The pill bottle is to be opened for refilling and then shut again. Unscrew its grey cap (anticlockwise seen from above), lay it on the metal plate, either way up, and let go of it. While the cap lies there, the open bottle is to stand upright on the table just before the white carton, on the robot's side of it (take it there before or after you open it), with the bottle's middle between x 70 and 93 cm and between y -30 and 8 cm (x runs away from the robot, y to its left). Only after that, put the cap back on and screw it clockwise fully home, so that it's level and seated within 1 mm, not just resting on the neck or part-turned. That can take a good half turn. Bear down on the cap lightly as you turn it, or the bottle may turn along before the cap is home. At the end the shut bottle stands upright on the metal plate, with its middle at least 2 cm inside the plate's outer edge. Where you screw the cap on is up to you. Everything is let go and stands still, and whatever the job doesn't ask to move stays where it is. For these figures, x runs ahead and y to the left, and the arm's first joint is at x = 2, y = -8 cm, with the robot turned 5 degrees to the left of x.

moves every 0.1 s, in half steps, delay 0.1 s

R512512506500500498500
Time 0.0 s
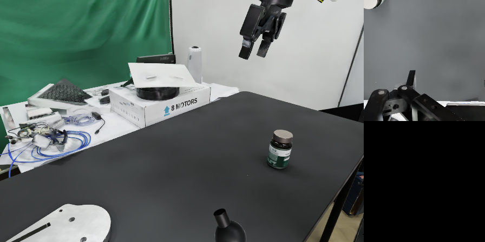C526 R542528388478597507435491425085e654442317

R524524513499500496500
R540540521499500494500
R543544527499500494500
R545550526
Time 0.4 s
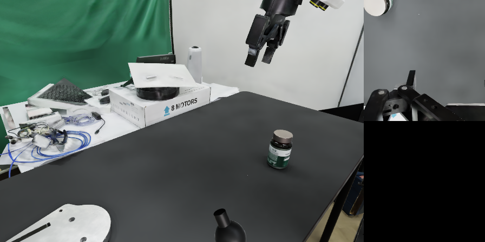C526 R548534390482598506434492425085e654442317

R545548526499500496500
R547548526499500494500
R545546526
R541548527499500496500
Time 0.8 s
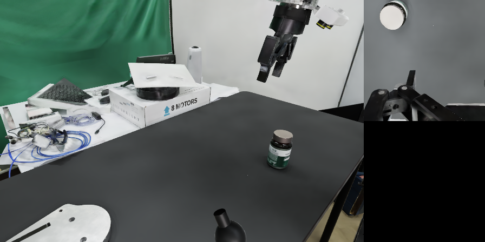C526 R558544395486599504434494425085e654442318

R545552524499500494500
R543552525499500494500
R541550525499500496500
R540554523499500496500
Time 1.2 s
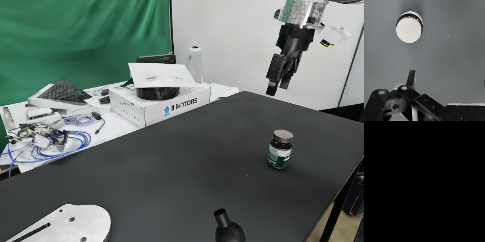C526 R567555400490599503434495425085e651441321

R540554523499500494500
R536556522
R534558523499500496500
R529556518499500496500
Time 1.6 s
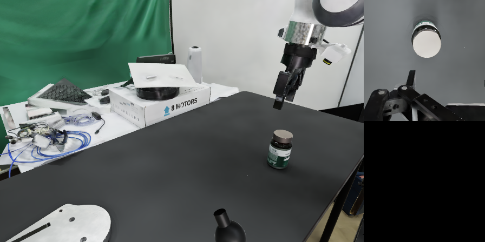C526 R575566405493600502433496425085e647441326

R522548513499500494500
R515538513
R508520506
R505518505501500498500
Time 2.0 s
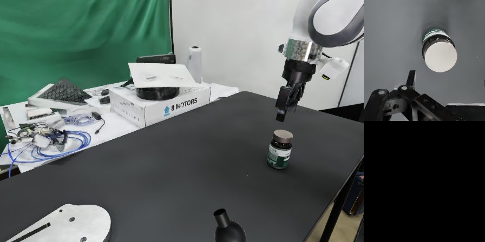C526 R579575407496600500433498426085e643441332

R505518503
R505524505
R503520505500500498500
R503512503
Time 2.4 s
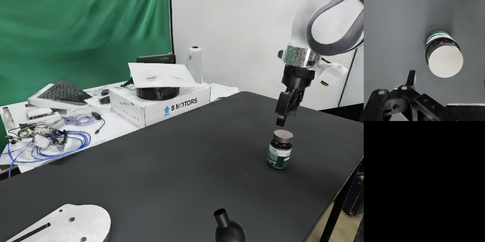C526 R580579407498600501433499426085e640441334

R501510504
R500514502500500498500
R502516501499500496500
R501512504
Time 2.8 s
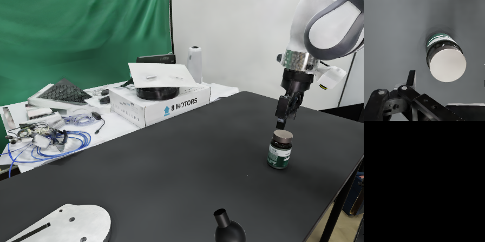C526 R581582407499600500433499425085e639442336

R499502504
R499500502
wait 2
R498512499
R497524497
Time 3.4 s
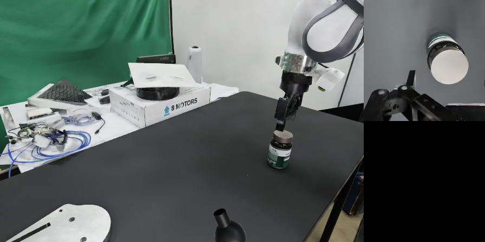C526 R581583408500600500433500425085e637442338

R497528497
R498522499
R498514499
R497512497
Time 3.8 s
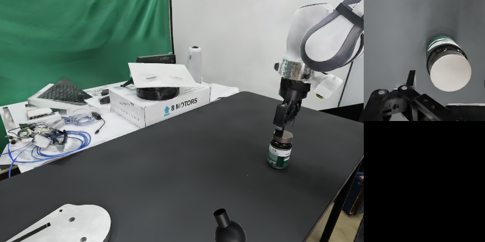C526 R581588407500600500433500425085e635443340

R495514497
R496514499
R498512499
R498506499500502500460
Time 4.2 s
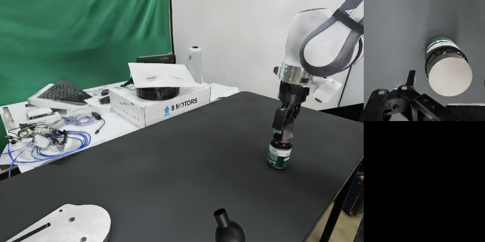C526 R580590407500600500433500425085e633443342

R498500499500502500460
R498500499500500500460
R500500500500500500460
R500500500500500500460
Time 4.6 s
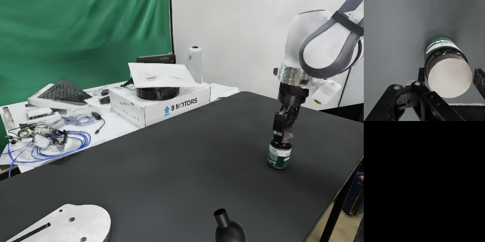C526 R580591407500600500433500426058e633443342

R500500500500500500460
R500500500500500500460
R500500500500500500460
R497490503
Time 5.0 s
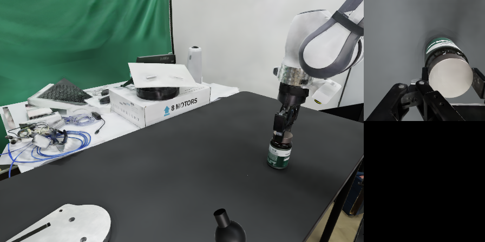C526 R580591407500600500433500426054e633443342

R493478504
R478468511
R465466516
R448478524
R441486530
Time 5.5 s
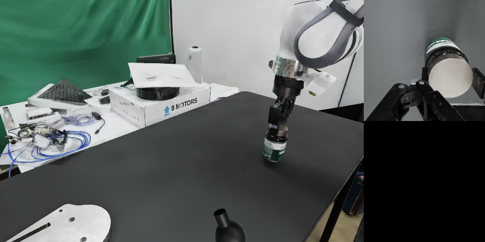C526 R575585409500600500433500426054e633443342

R436494533
R436494533
R437496531
R437498531
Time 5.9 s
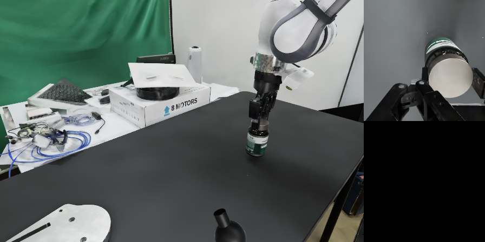C526 R562584415500600500433500426054e626446347

R437498531
R435498532
R437496531
R437498531
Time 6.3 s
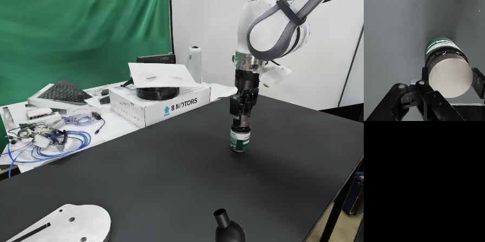C526 R550584422500600500433500426054e618450353

R437498531
R435498532
R438496533
R438496533
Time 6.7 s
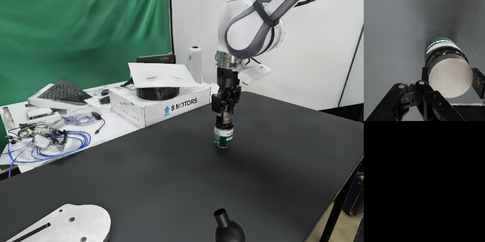C526 R537584428500600500433500426054e611456359

R438498533
R436498533
R438500533
R438500533
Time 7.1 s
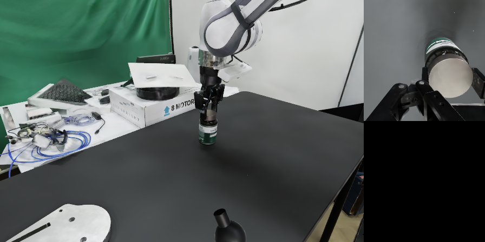C526 R524585434500600500433500426054e604463364

R463500519
R467502518
R471504517
R462506521
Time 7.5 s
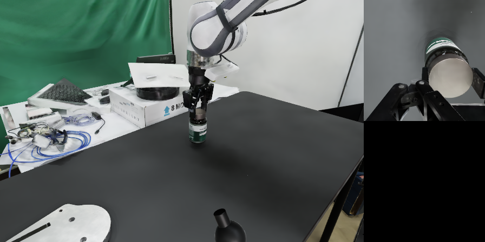C526 R516586438500600500433500426054e599469367

R474506512
R484504510
R488504509
R486510509
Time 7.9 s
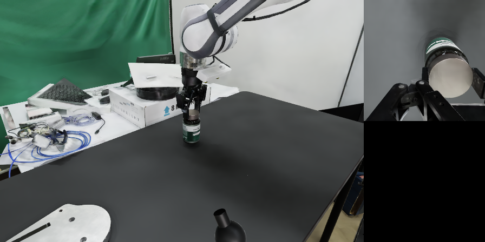C526 R511587441500600500433500426054e595474369

R487510507
R489504507
R493498504
R495504503
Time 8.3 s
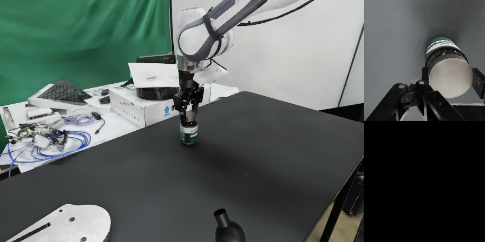C526 R509590442500600500433500426054e594477371

R497510503
R497510503
R497504503
R499504502
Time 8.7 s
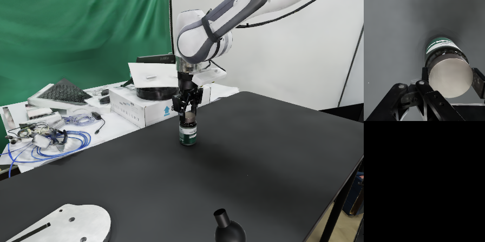C526 R508591442500600500433500426054e593478371

R499504502
R499504502
R500504500
R500504500
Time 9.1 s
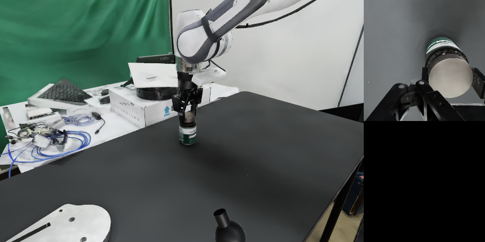C526 R508591442500600500433500426054e593478371

R500504500
R502504500
R502508500
R502510500
R500510500500456500490
R500510500500412500490
R502510501498396500490
R504510501498394500490
R504510499500392500490
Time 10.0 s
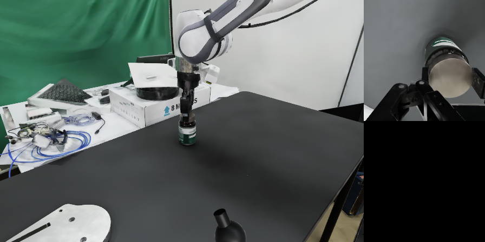C526 R507591442500600500490500401054e595479374

R504510499498392500490
R504510499498404500490
R504510499498414499490
R504510499500432498490
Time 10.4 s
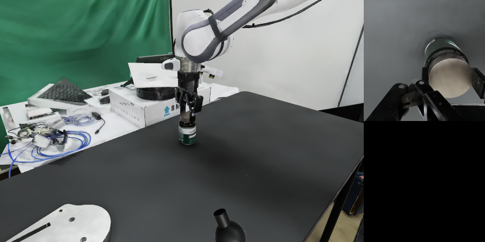C526 R507591442500600500561500421054e598479378

R502510500500448498490
R504496499498472500490
R504484499498492500490
R504462499
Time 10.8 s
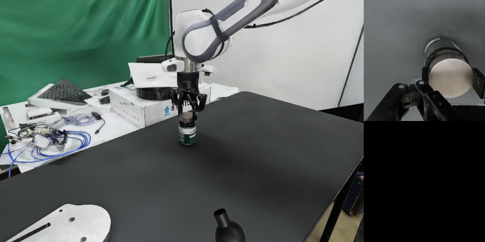C526 R507591442500600500582500443054e600480379

R501444498
R501458498
R502488500
R502506500
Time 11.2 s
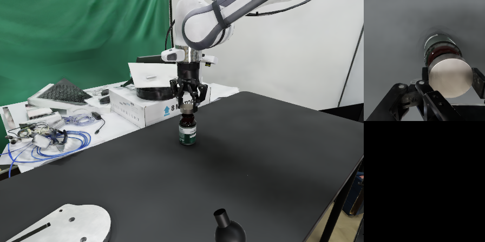C526 R508583442500600500582500443054e601477378

hold
R500494500
R502494500
hold
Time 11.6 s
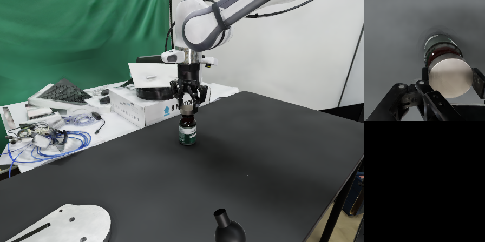C526 R507584442500600500582500443054e601477378

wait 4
R491500486
R483498469
R472498449
R468498444
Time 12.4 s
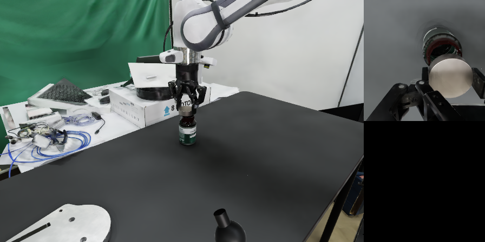C526 R505583438500600499583500444054e600476377

R468502442
R468504444
R468504444
R466504444
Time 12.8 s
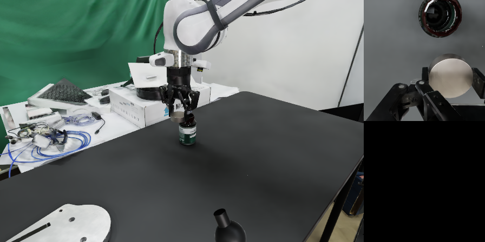C526 R499583425500600499583499444054e598475373

R469506446
R469508446
R469510446
R466510444
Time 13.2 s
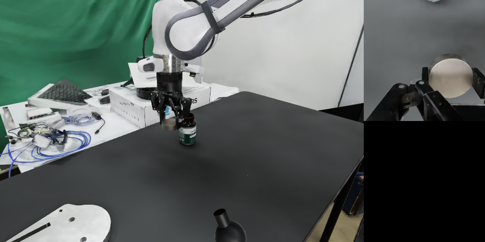C526 R492584413500600499583499444054e595474369

R467514446
R467516446
R465518447
R465516447
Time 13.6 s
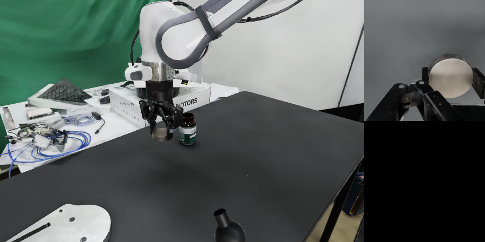C526 R486587401500600499583499444054e591475366

R465516447
R465516449
R465516447
R465516447
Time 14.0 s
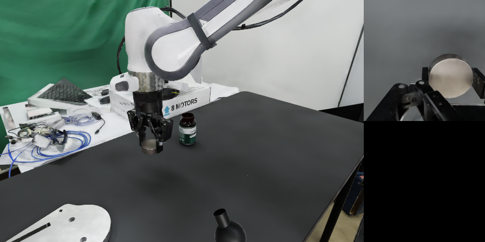C526 R479590389500600499583499444054e587478362

R465516447
R463516447
R465516447
R465516447
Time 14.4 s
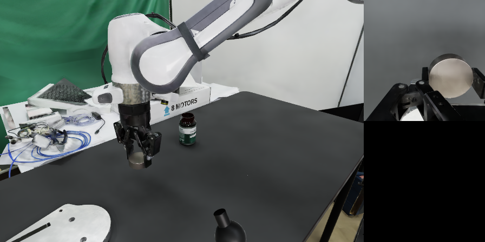C526 R472593376500600499583500444054e582481358

R467514448
R465516449
R465516447
R465516447
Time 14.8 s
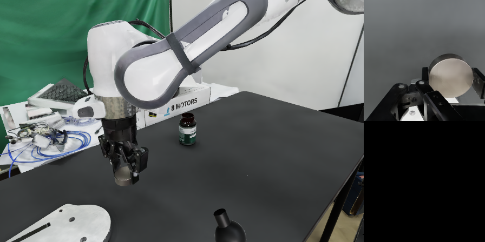C526 R466596364500600499583500444054e578486354

R465516447
R465518449
R465522449
R468524450
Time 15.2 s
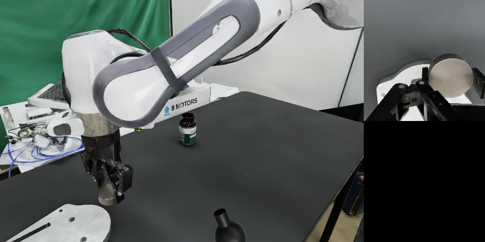C526 R459599352500600499583500444054e573492349

R479516472
R483518479
R483520479
R480524468
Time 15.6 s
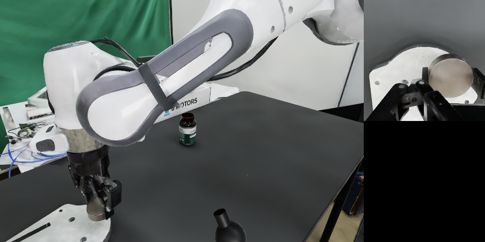C526 R455603345500600499583500444054e570498345

R485516479
R490510494
R493512497
R491520488
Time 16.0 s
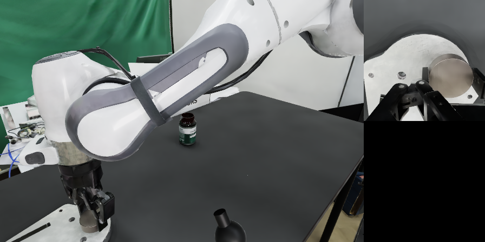C526 R453606341500600499582500443054e568502342

R491518488
R490512494
R496506499
R495508497
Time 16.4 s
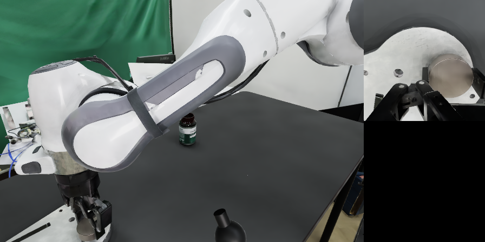C526 R452609339500600499583499444054e567506341

R495512497
R495514497
R496510499
R496502501
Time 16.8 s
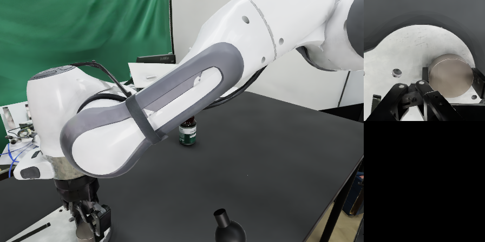C526 R452610338500600499583499444054e566507341

R498504500
hold
hold
hold
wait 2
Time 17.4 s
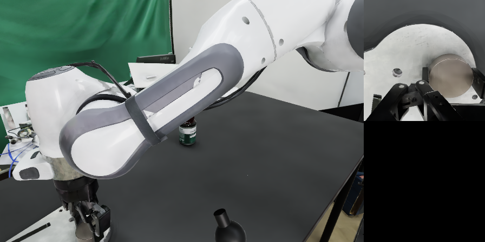C526 R451610338500600500583500444054e566508340

hold
R498500500500500500531
R498498500500500500531
R498492500500500500531
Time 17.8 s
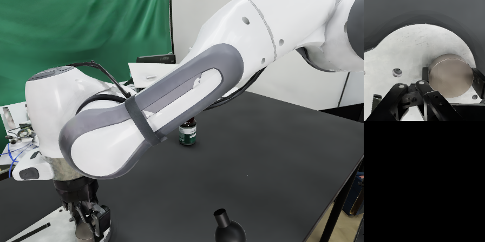C526 R451610338500600500582500443058e566508340

R500482500500500500523
R500460500500500500514
R504446499
R506462499
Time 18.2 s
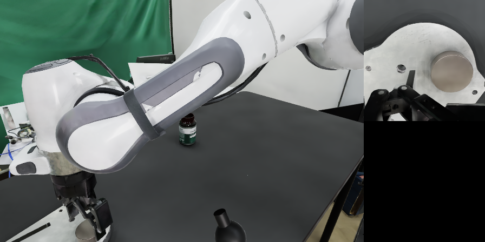C526 R451606339500600500582500443085e566506340

R506488499
R502506500
hold
R500492498
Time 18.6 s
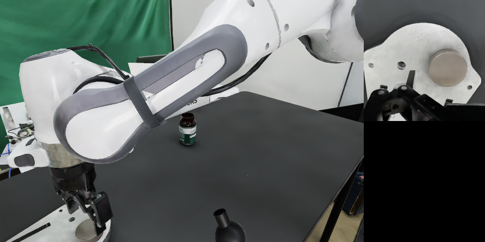C526 R451604339500600500582500443085e567504340

R501494498
R504496499
hold
hold
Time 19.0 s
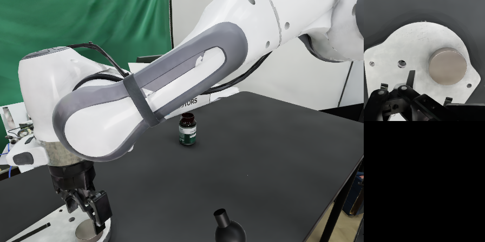C526 R451603338500600500582500443085e567504340

hold
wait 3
R500512500
R500522500
R498528500
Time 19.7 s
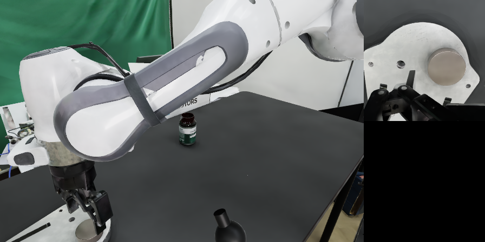C526 R452604338500600500582500443085e567504340

R496522501
R496514501
R498510500
R498512500
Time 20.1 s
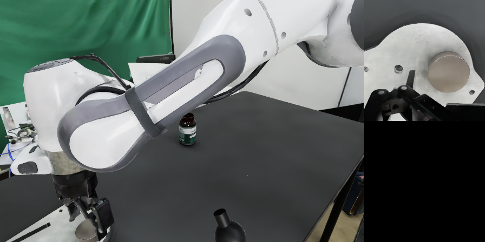C526 R452608338500600499582500443085e567506341

R498514500
R498512500
R498508500502500500460
R496502501502500500460
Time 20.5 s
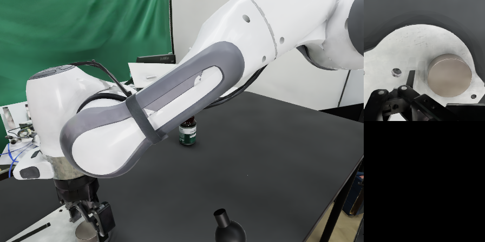C526 R452610338500600499582500443084e566507340

R498502499502500500460
R498502500500502500460
R500502502500502500460
R499502502500500500460
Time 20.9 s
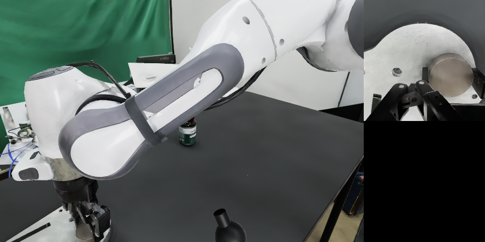C526 R451610338500600500582500443054e566508340

R500502500500500500460
R500502498500500500460
hold
R503490503
R504480509
R513466522
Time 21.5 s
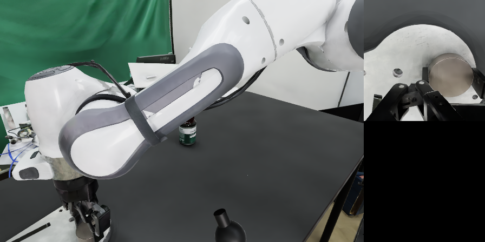C526 R451610339500600500582500443054e567507340

R520460532
R529460545
R530462550498502500490
R535468553
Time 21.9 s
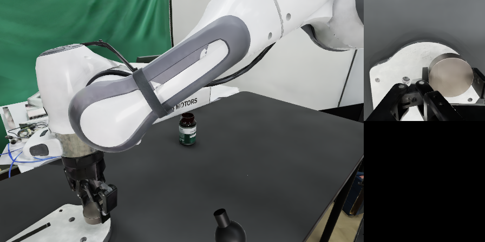C526 R455602346500600500582500443054e569499344

R536470555500504500490
R535474553
R536474555500502500490
R536476557498502500490
